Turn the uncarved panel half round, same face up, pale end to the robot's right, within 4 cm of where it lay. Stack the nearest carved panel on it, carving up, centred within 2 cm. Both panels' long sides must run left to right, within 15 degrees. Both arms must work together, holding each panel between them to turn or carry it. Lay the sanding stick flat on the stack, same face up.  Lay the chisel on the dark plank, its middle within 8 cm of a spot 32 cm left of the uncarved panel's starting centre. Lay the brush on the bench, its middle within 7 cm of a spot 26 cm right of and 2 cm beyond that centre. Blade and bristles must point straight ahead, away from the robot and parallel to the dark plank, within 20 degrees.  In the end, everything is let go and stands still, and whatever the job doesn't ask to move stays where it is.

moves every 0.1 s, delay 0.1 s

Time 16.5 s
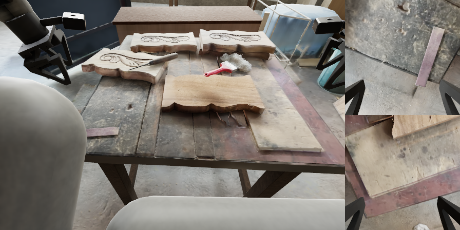C546 R597563344476597509535500594089e616508250 L433563346525597509533500406089e412508253

B520499500
B520499500
B520499500
B519499500
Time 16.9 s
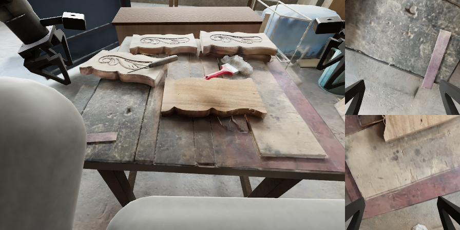C547 R595562346476597508534500594089e616508252 L432562346524597509535500406089e412507252

B519498500
B519498500
B519498500
B519499500
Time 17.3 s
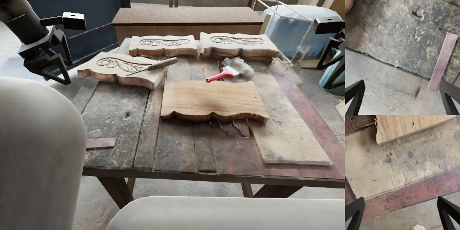C547 R598564348476597509535500593089e618509255 L435564351525597509533500406089e413509258

B519499500
B519499500
B520499500
B520499500
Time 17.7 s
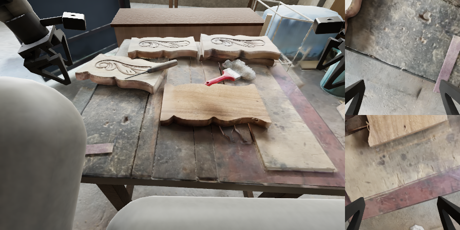C546 R595560344476597509536500593089e614505251 L432560349525597509532500405089e410504256

B520498500
B520498500
B519498500
B519499500
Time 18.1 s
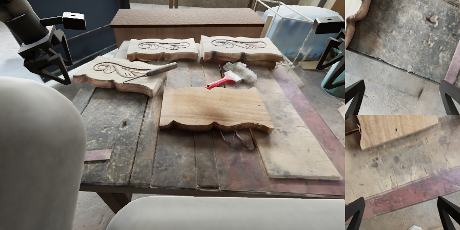C547 R597565344476597508534500594089e618510250 L434564345524597509534500406089e413509251

B519499500
B519499500
B519499500
B519498500
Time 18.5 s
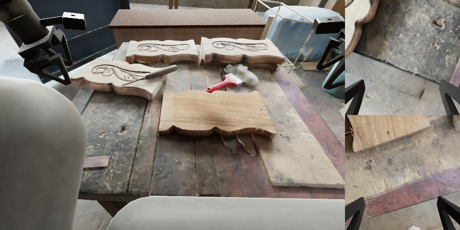C546 R595563345476597509534500594089e615508252 L432562347524597509534500406089e411507253

B519498500
B520498500
B520499500
B520499500
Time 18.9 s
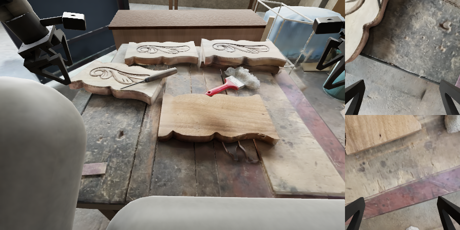C547 R593566345476597509535500594089e613511251 L430565348525597509533500406089e408510255

B519499500
B519499500
B519499500
B519498500
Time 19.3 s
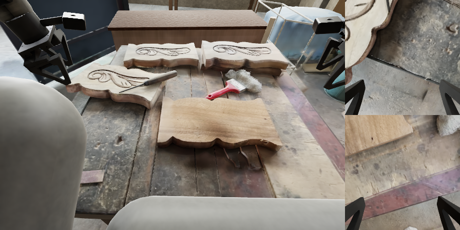C547 R593563348476597509535500594089e613508254 L430562350525597509534500406089e409507257

B520498500
B520498500
B520499500
B519499500
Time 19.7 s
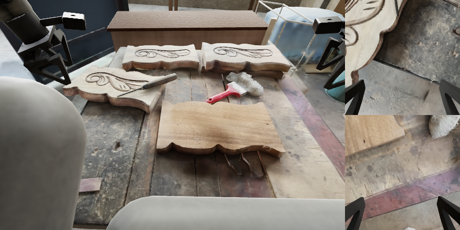C546 R596562345476597509536500593089e615507251 L433562349525597509533500405089e411507256

B514499500
B509499500
hold
hold
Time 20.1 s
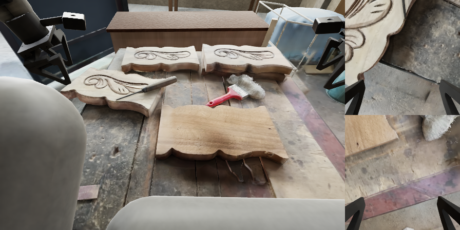C546 R596563345476597509535500594089e616509252 L433563348525597509533500406089e411509255

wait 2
R493502503500496500500 L507501503
R487505506500493499500 L514502506499499501500
R477510509499487498493 L526505511499499502493
R470516510498484498493 L534509513498498501493
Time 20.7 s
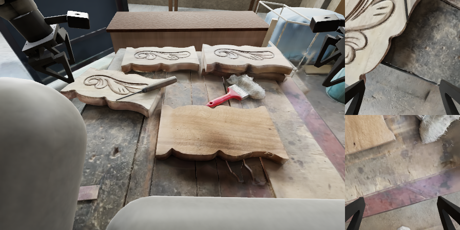C546 R592564348479598507524498597084e618516256 L438564351520598509536501407084e410517260

R473515508498487499500 L531509510
R473514508498489499494 L533506512500499499494
R473512511499487498494 L533504513500498502494e511510528
R471509511499487499500e493515522 L535500513e513500526
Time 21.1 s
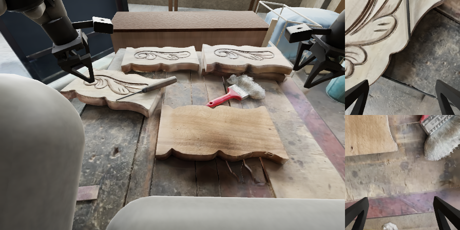C546 R585569352482598503510499600076e619527264 L448569354519598506538499408076e410527270

R471509510499486499495e491505520 L532496516501499501494
R475502515502486497495 L529496520502496503494
R476499516503487498500 L532501514
R472507511501486498494 L534502512500499500495e519491523
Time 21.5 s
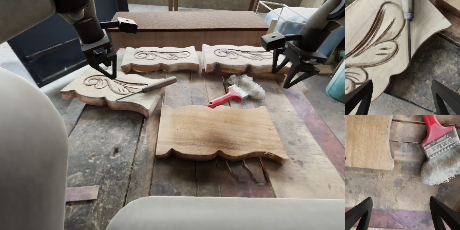C546 R574572357484599500491499600071e616533273 L461570359517598507540499408070e416528281

R473512511500485497494e487501520 L531502515500497502494e523486524
R474508510500486498500e487496518 L529498514501498502500
R475502514503487498495 L533498515501499501494
R474503517504486497494 L531503515500497502494
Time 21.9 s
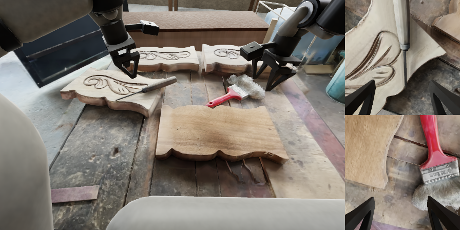C546 R565578360489599496472501596063e611535280 L471571364515599507544500410062e425526289

R474506514502487498500 L531505512e527490521
R476509508500488498495e486493515 L528502510499499501495e525487517
R482506507501490498495e488487511 L521497511500498502495
R484500510503492499500 L518499508
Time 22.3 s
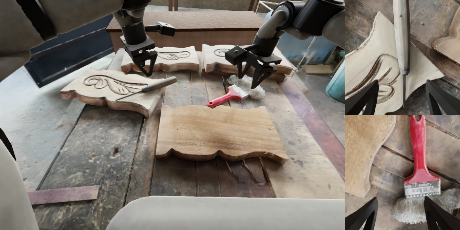C546 R558583364494600495457502590054e606536286 L481573369513599506546500411053e433524296

R485498509502493500500 L516502505
R488500506501494499500 L511502504
R492501504501496499500e492484504 L507501503e510490503
R493500503501497499500e492479503 L507502503500499501500e511488503
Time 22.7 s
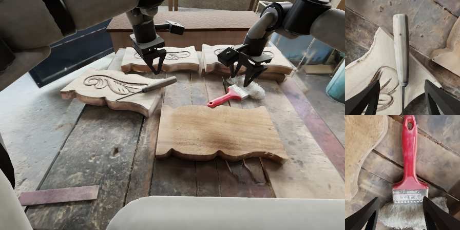C546 R553583367495600496451501587054e603534289 L486574370513599505547498412053e438523299

R493497505502497500500 L507499504
R491496506502496500500 L509498504500500501500
R491500504501496500500 L509502502
R493501503501497500500e492485503 L506502502
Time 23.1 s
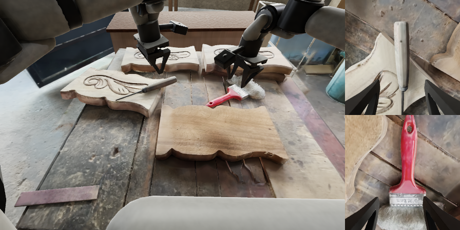C546 R551584368495600496447501585054e601530290 L488574371511599506547500412053e441521300

R497500502e494484501 L504501500
R498496502
R497495502
R497496502
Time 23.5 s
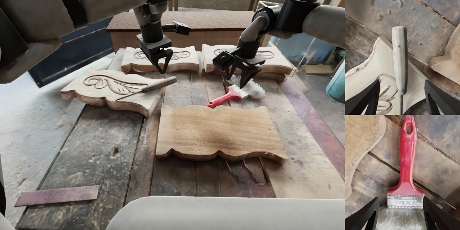C546 R551585368496600496446501584054e600527290 L489574372512599505547499412053e442521301

R497497502
R497496502
R498497501
R499498501
